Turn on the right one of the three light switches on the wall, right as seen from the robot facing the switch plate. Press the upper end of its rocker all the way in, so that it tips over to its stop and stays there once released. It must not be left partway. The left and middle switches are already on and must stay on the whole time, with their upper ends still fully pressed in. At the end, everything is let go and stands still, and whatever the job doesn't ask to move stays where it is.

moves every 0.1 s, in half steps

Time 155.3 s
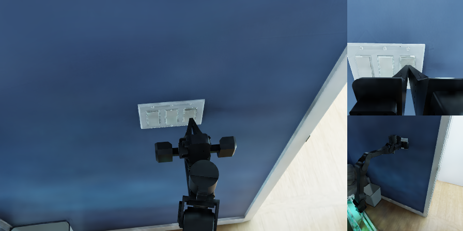C559 R509686362491499600600501509000

R500498524
R499500520
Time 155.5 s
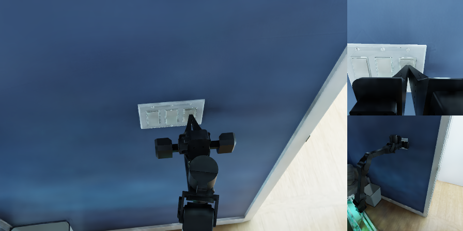C559 R509686364491499600600501509000

R502504514
R498504510
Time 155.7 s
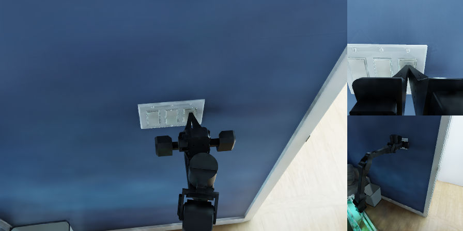C559 R509686366491499600600501509000

R500502508
R500502506
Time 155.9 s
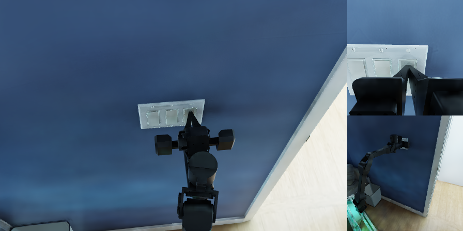C559 R509686366491500600600501509000

hold
R501504501
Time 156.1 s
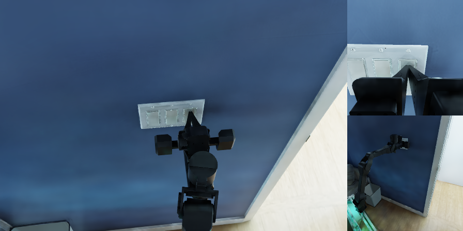C559 R509686366491500600600501509000

R501504501
R500504503
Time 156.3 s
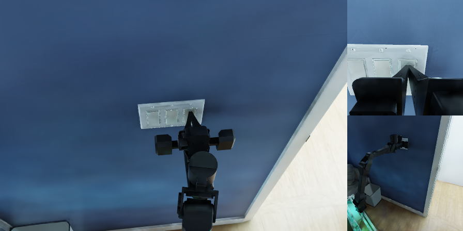C559 R509686366491500600600501509000

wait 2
R502502485
R504502469
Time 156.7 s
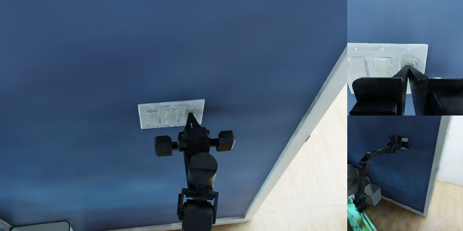C559 R509686365491500600600501509000

R507502448499500501540
R506500432500500500540
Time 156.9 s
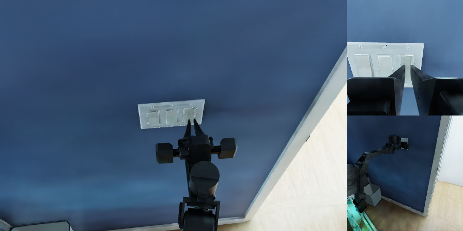C559 R510686359491500600600501509019

R506504429499500499540
R506502432500500500540
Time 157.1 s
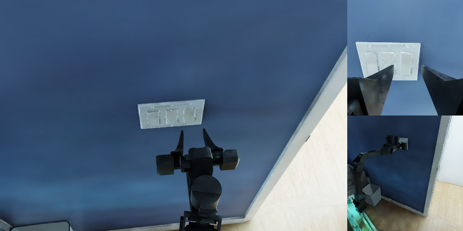C559 R510685352491500600600501509054

R505502449500500500539
R503502465500500500526
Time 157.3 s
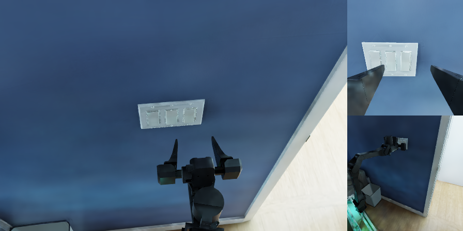C559 R511685347491499600600501509085

R501504483499500501505
R500504494
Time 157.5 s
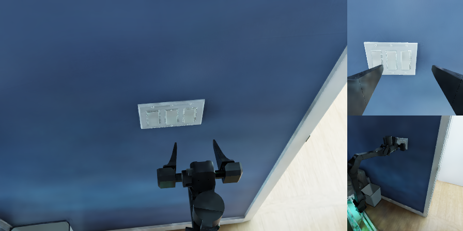C559 R511685345491499600600501509086

hold
hold
